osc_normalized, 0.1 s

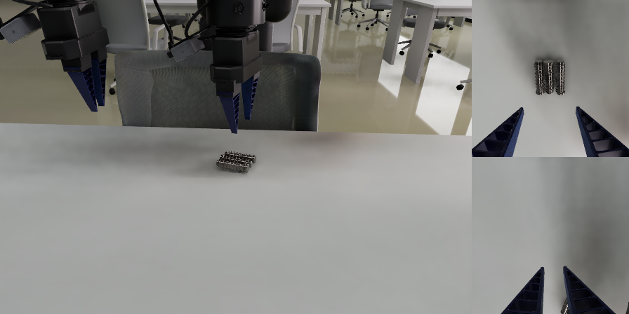R 358 -236 127, -1 0 -100, -100 9 1, 24. L 329 -5 88, 0 0 -100, -94 34 0, 63. Camera 909 -2 327, -88 -1 -47, -2 100 1

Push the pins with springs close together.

done
